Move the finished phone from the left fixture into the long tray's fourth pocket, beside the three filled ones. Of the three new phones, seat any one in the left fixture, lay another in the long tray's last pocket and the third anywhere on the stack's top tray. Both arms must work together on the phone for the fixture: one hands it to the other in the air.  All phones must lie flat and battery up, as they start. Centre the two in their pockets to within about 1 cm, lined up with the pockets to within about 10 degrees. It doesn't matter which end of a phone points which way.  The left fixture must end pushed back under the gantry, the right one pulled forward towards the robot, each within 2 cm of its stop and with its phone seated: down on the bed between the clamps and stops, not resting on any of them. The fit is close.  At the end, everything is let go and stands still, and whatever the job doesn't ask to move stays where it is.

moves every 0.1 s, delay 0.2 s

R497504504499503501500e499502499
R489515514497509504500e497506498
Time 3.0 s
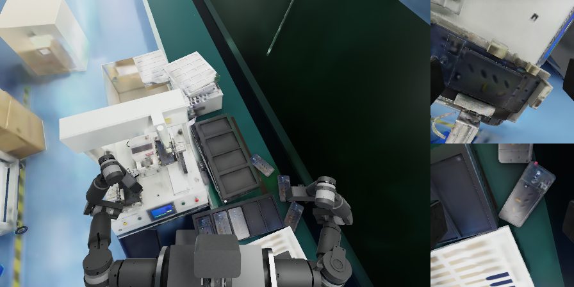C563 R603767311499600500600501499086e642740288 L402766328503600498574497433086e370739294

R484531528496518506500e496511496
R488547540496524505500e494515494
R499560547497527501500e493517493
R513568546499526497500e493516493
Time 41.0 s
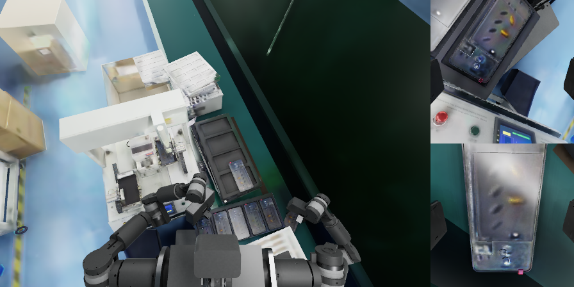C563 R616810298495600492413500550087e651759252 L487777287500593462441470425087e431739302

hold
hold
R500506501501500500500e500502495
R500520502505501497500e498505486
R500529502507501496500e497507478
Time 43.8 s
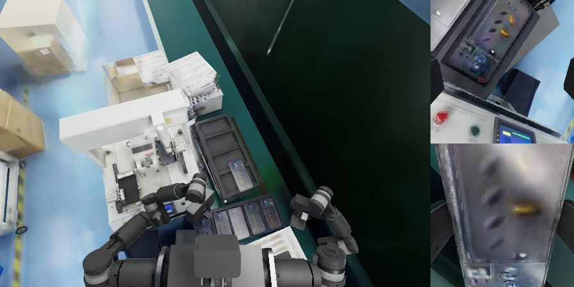C563 R617794298498598482406505534075e649755265 L487777287500593462441470425087e431739302

R496472491494493501490e504480518
R499493499e509487503
hold
hold
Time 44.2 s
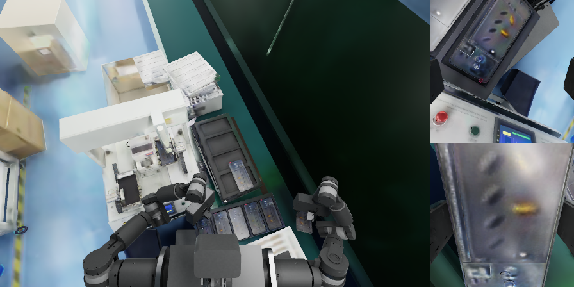C563 R616781293499596471403506523075e648749275 L487777287500593462441470425087e431739302

hold
R493501502500498501490e497501503
R475507507501494504490e488504510
R450513512501488507490e476508519
R428516514502483509490e463510527
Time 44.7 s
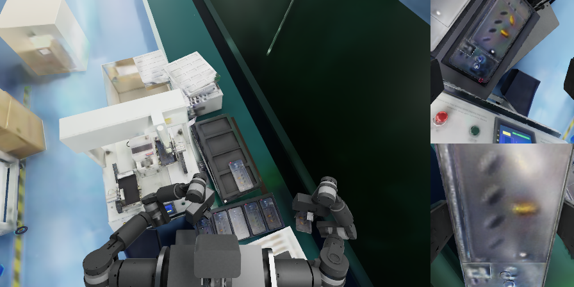C563 R611782294497596472402502519075e645750278 L487777287500593462441470425087e431739302

R410515510504479512490e452511529
R396513502504476513490e444509529
R392510493505475513490e438505527
R390505482506473514490e434502522
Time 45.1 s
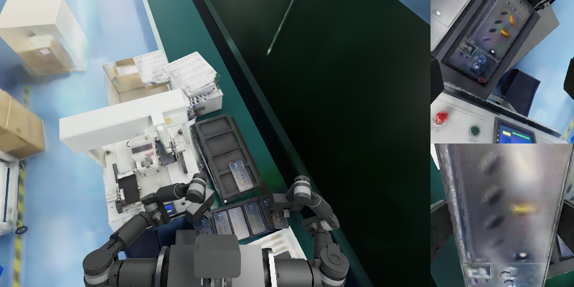C563 R574789298489596474402486489074e627753287 L487777287500593462441470425087e431739302

R398500472507474513490e436498516
R410497466507477512490e441495510
R426495465506480510490e449494505
R445495470505484508490e460494502
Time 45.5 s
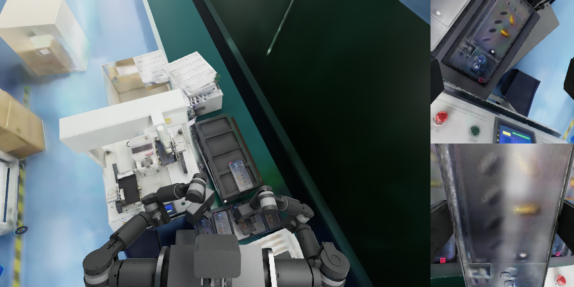C563 R530789287479595477418471452074e602753295 L487777287500593462441470425087e431739302

R468497480503490505490e477496500
R489499492501497501490e491498500
R498499499
hold
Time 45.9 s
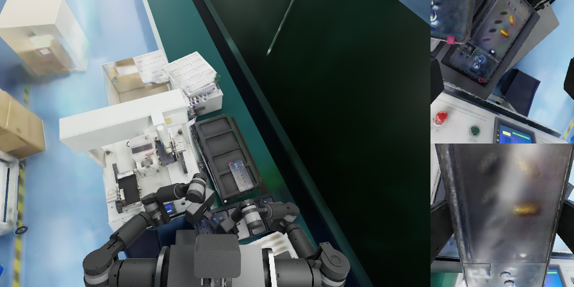C563 R515788278476595478428468438075e590752296 L487777287500593462441470425087e431739302

hold
hold
R481500497502495503490e488495501
R445501491506487507490e465485502
R439501490507486507490e459482501
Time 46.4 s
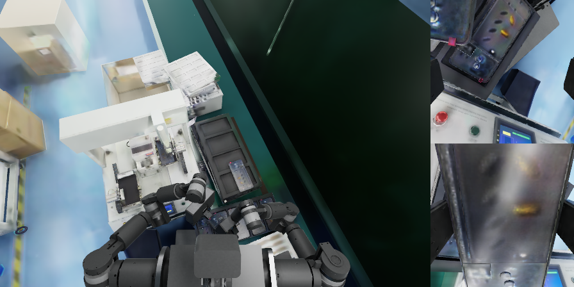C563 R512788278475595479430467436075e586750296 L487777287500593462441470425087e431739302

R471500495504493503490e479491499
R494500499
hold
hold
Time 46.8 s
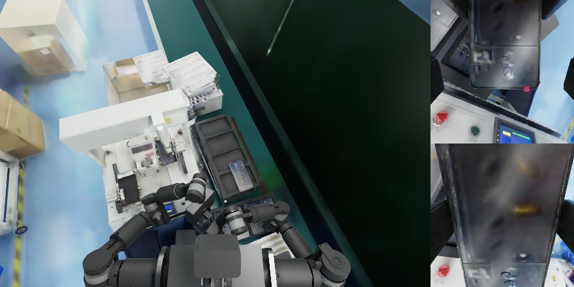C563 R497788275472594482441468426075e577747296 L487777287500593462441470425087e431741301

hold
L500511496e498507497
L499531489498500501500e493520492
L498535486e493522491
L499517493e496511495
L500503499
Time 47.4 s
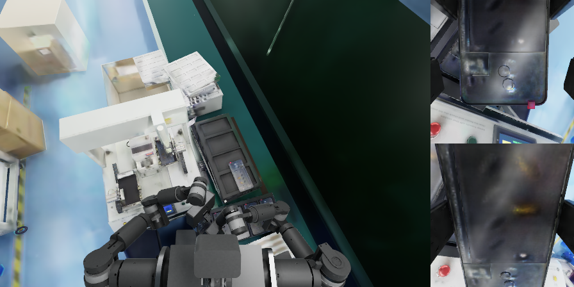C563 R497788275472594482441468426075e577747296 L487786283499592461441467426087e430744300

L500500500
hold
hold
L500500500500501500460
L500500500500501500460
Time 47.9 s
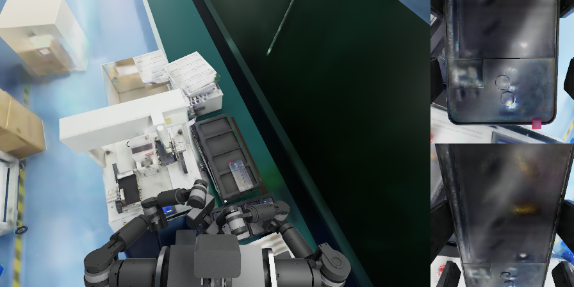C563 R496788275472594482441468426075e577747296 L487787283499592461441467426081e429746299

L500500500500500500460
L500500500500500500460
L500500500500500500460
hold
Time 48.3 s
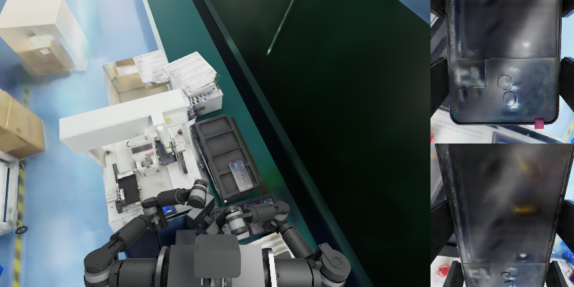C563 R496788275472594482441468426075e577747296 L487787283499592461441468426075e429746299

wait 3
R500500500500500500514
R500500500500500500512
R500499500500500500508
hold
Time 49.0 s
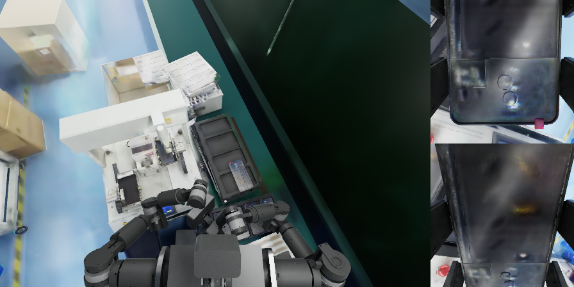C563 R496788275472594482441468426088e577746296 L487787283499592461441468426075e429746299

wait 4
R503492501
R507484501
R507483501
R507484501
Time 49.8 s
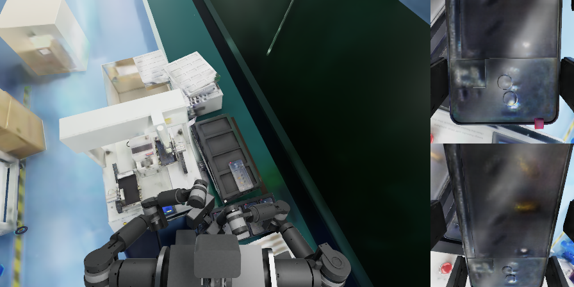C563 R498785276472594482441468426087e577745297 L487787283499592461441468426075e429746299

R504491501
hold
hold
hold
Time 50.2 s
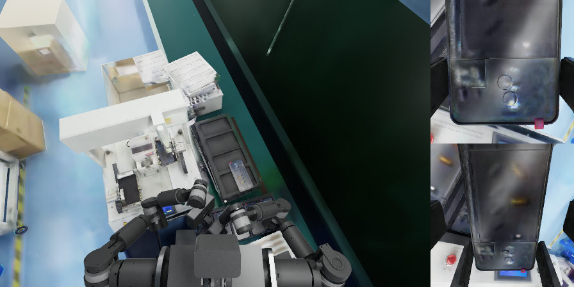C563 R500781276472594482441468426087e578744298 L487787283499592461441468426075e429746299

L498500501e499500500
L495501506500501500490e496499502
L491503513501502500490e493498503
L487504519501503500490e490497504
L481504524501504500490e487496506
L476503528501504500490e484495507
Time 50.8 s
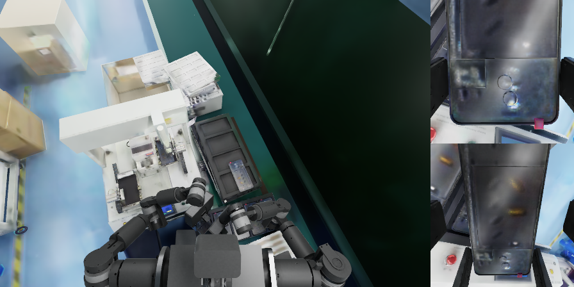C563 R500781276472594482441468426087e578744298 L483788288498592461438468428075e426745301

L473503532501504500490e482493507
L469502535501505500490e480492508
L464501537501506500490e478490508
L459498539501506500490e476489508
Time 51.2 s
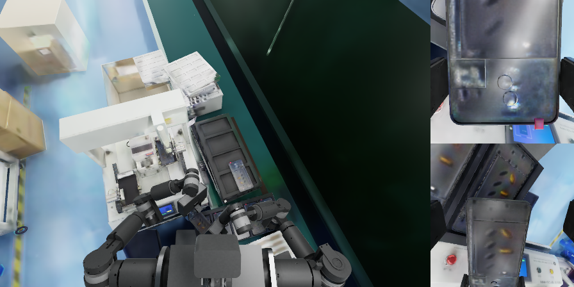C563 R500781276472594482441468426087e578744298 L471789301495593463433469433075e418743303

L456496538500506499490e475488507
L453494537500505499490e473487507
L450490536500505498490e472485506
L449487533500506497490e472484504
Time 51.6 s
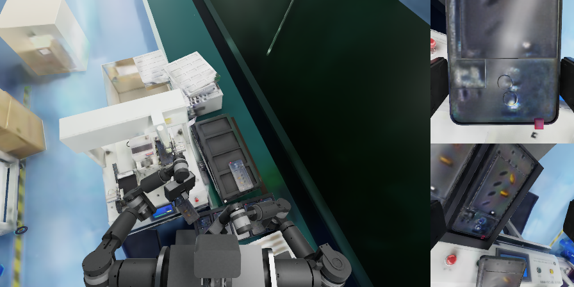C563 R500781276472594482441468426087e578744298 L450787319493593464425471441075e406737307

L447485531500506497490e472483503
L448484527500506497490e473483502
L448481523501506496490e473483500
L449479520501506495490e473483499
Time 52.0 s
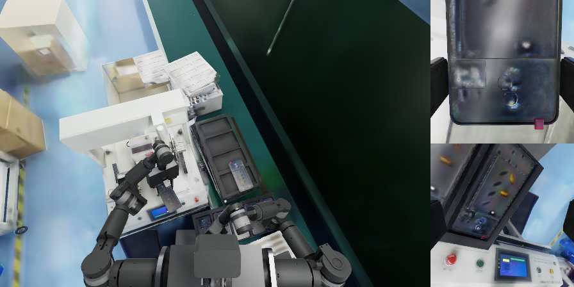C563 R500781276472594482441468426087e578744298 L430782330494593464418474448075e396731308

L452480516500505495490e475483498
L453480513501505494490e476483497
L457480510501505494490e477485496
L462481507501504495490e481485496
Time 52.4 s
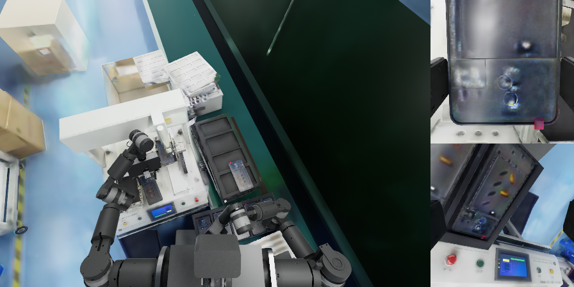C563 R500781276472594482441468426087e578744298 L407772338499594465411484457075e384723307

L466482505502504495490e482487495
L471484503502504495490e484489495
L476487501501503495490e487491496
L480489500501502496490e490493496
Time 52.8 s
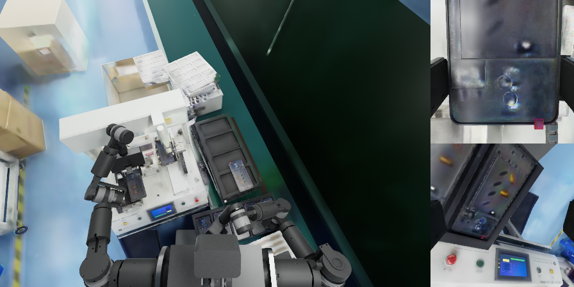C563 R500781276472594482441468426087e578744298 L394766340504594467408491463075e377718305

L486492500501502498490e493495497
L492496500e496497498
L497499500e498499499
hold
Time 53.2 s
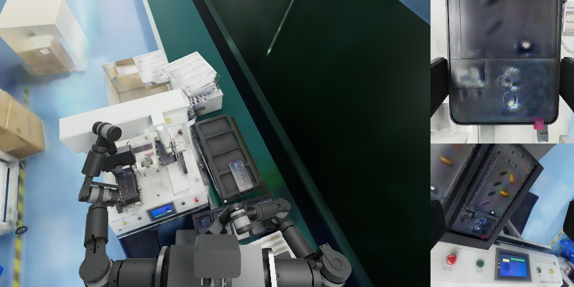C563 R500781276472594482441468426087e578744298 L388762340507595468406495465075e374716304

hold
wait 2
L497511500501500502490e497507498
L493535498502499506490e491523492
L491553494502499509490e487533487
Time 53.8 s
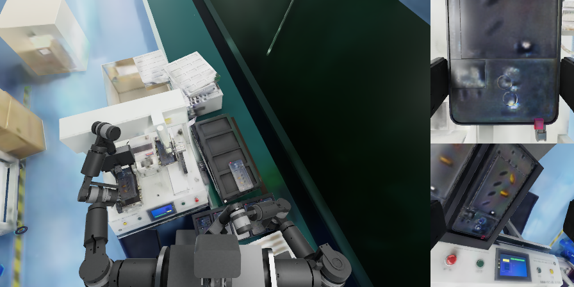C563 R500781276472594482441468426087e578744298 L387766340504595469407493465075e372719302

L495544492501501507490e490526489
L497520495500500503490e495511495
L499504499
hold
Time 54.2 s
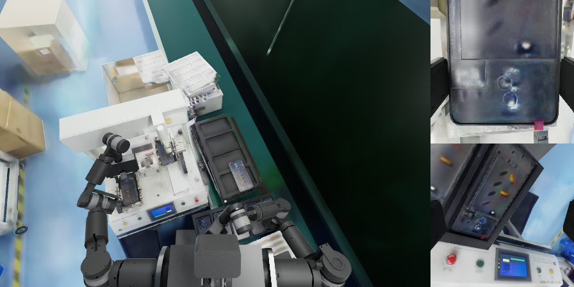C563 R500781276472594482441468426087e578744298 L385780337497595470408486465075e370726299

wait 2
L501500500
L502500499
L502500499
L503500500
L503500500
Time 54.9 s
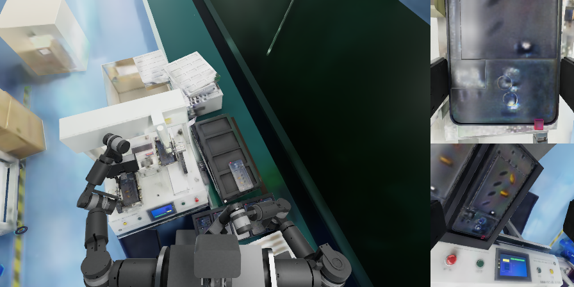C563 R500781276472594482441468426087e578744298 L385780338497596471408486464075e369726299

L502499499
L502499499
L502500500
L502500501
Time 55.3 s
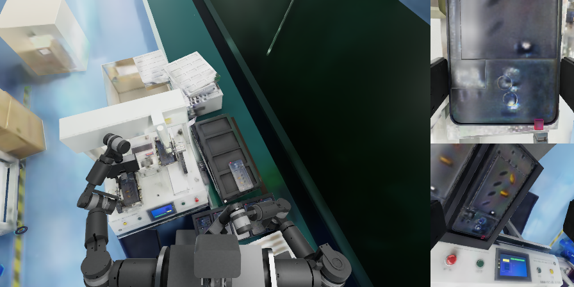C563 R500781276472594482441468426087e578744298 L385780337497596471408486464075e370726299

L503500501
L503500500
L502500500
L502500501
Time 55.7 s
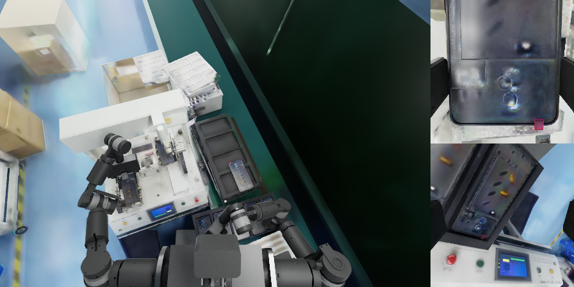C563 R500781276472594482441468426087e578744298 L386780338497596471408486464075e370727300

L503500501
L500500500
L500500500
hold
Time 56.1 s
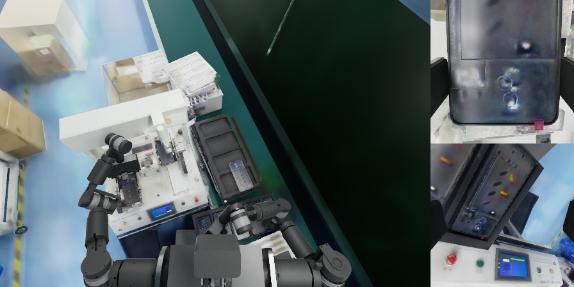C563 R500781276472594482441468426087e578744298 L387780338496595470408485464075e370727300

hold
L501501500500500499490
L501502500500500498490
L501502500499500498490
L501502500499500498490
L501503500500500497490
L501503500500500497490
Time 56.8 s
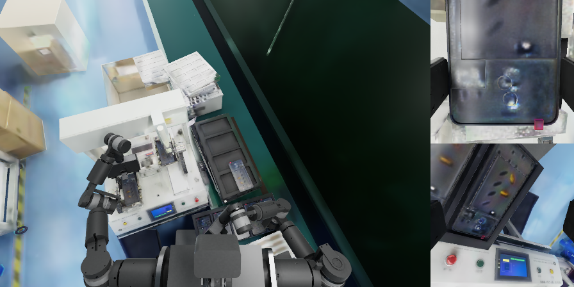C563 R500781276472594482441468426087e578744298 L387780337499595469407488465075e370727300

L501502500499500498490
L501502500499500498490
L501503500500500497490
L500503500
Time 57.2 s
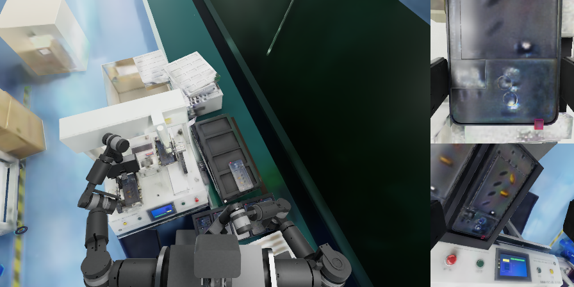C563 R500781276472594482441468426087e578744298 L387781337502595469407490465075e370727299

L500502500499500498490
L500500500500500500490
L500500500500500500490
hold
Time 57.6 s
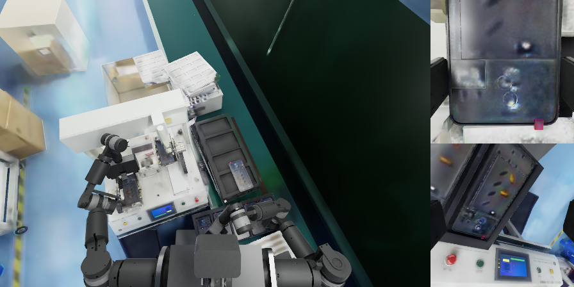C563 R500781276472594482441468426087e578744298 L387782337504595468407492465075e369727299

hold
hold
hold
L498495501501500505490
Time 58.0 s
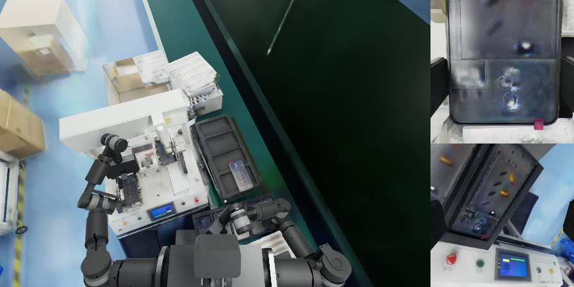C563 R500781276472594482441468426087e578744298 L387782337504595468407493465075e370727299

L496489501503499510490
L498493501502499507490
L499498501
hold
hold
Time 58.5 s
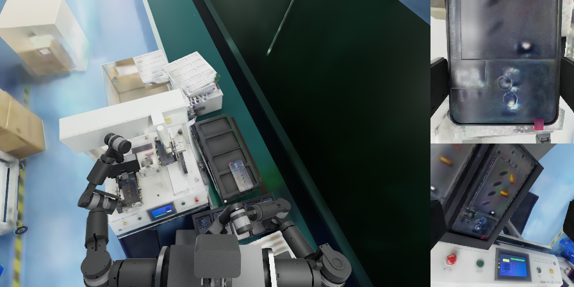C563 R500781276472594482441468426087e578744298 L386780338497596471408486464075e370726300

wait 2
L499500499
L499501498
L499501497
L499501497
L501500499
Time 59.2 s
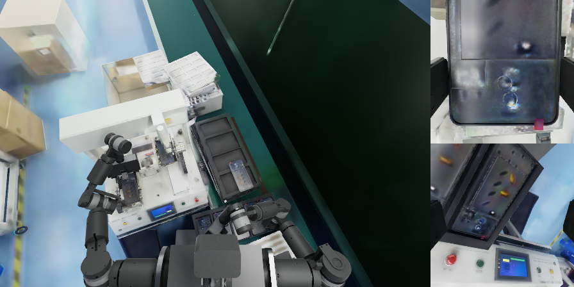C563 R500781276472594482441468426087e578744298 L386780338496596471408485464075e370726300

L502500500
L502500501
L502500501
L502500501
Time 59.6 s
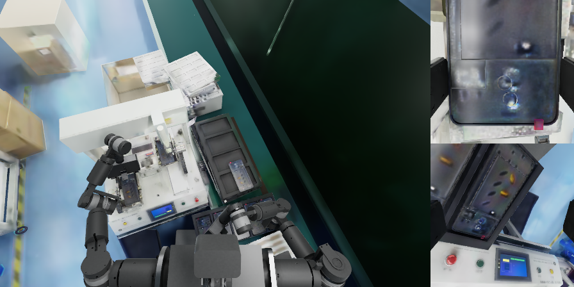C563 R500781276472594482441468426087e578744298 L386780337496595470408485464075e370727299

L502500500
L502500500
L500500500
hold
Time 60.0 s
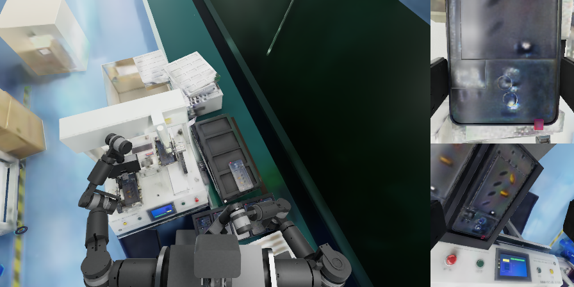C563 R500781276472594482441468426087e578744298 L387780337496595470408485464075e370727300

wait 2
L501501500500500499490
L500502500499500498490
L500502500499500497490
L501502500
L500503500500500498490
L500503500499500497490
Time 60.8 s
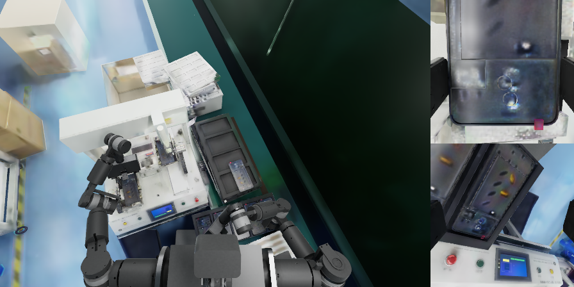C563 R500781276472594482441468426087e578744298 L387780337498595469407487465075e370727300

L500502500499500497490
L501502501500500497490
L501502500500500497490
L500502500499500498490
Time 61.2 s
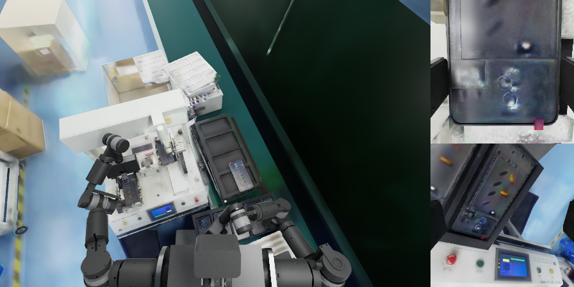C563 R500781276472594482441468426087e578744298 L387782337503595468407491465075e370727299

hold
L500502500500500498490
L500503500
L500502500500500498490
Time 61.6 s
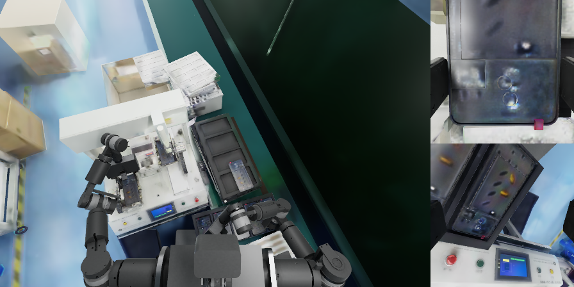C563 R500781276472594482441468426087e578744298 L387782337505595468406493465075e369727299

L500502500500500497490
L500502501
L500502501499500498490
L500503500499500497490
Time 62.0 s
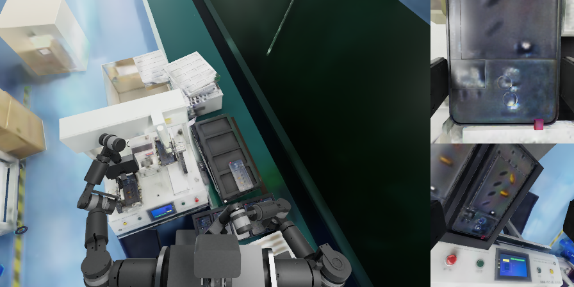C563 R500781276472594482441468426087e578744298 L387783337508594468406496465075e369727299

L500503500
hold
L500501500
L500502500
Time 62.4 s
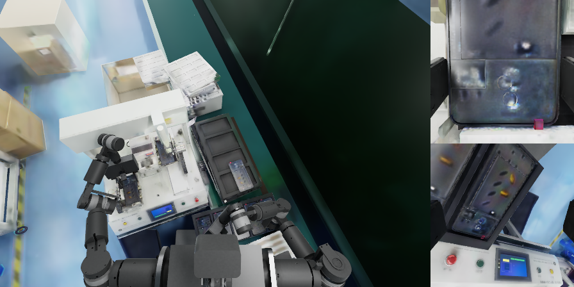C563 R500781276472594482441468426087e578744298 L387784337511594467406498466075e369727299

L500503500
L500502501
L500502501
L500500500
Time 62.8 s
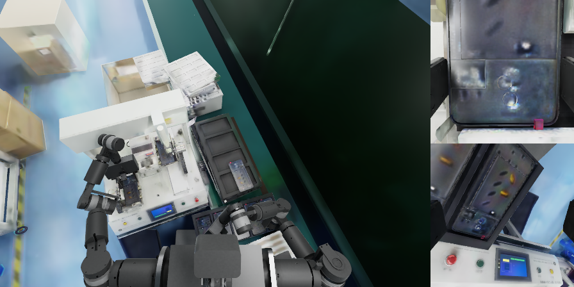C563 R500781276472594482441468426087e578744298 L387785337511594467406499465075e369728298

L500500500
L500500500
hold
L500500500500500500514
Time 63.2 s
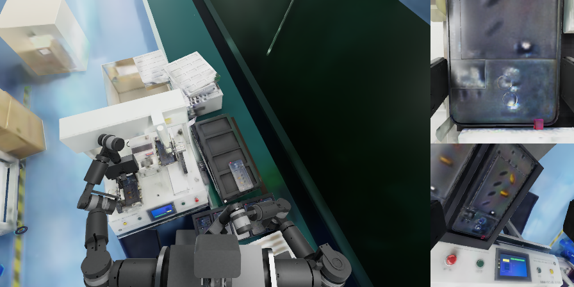C563 R500781276472594482441468426087e578744298 L387785337511594467406499466075e369728298

L500500500500500500513
L500500500500500500508
hold
hold
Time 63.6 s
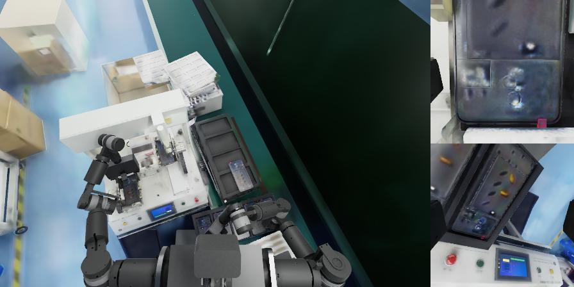C563 R500781276472594482441468426087e578744298 L388785337511594467406499465088e369727299

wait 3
L500488500
L499474500
L504470485
L510470469
L511470462
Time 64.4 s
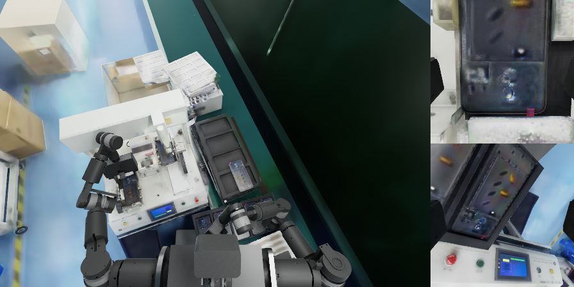C563 R500781276472594482441468426087e578744298 L389776335511594467406499465087e368726298

L511470462501500499500
L506483478e485495490
L500497496e490491496
hold
